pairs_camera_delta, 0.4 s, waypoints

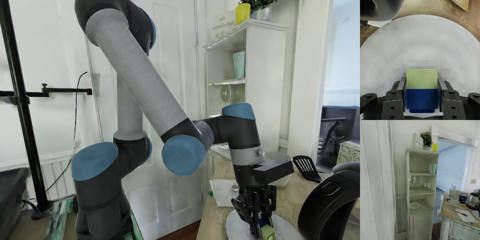R 198 258 350, 17 98 -10, -91 11 -41, 29. Camera 434, -4 -98 -18

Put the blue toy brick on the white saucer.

position x=+0 y=-2 z=+0 rotation rx=-0.2 ry=+0.7 rz=+0.1 grip=+41
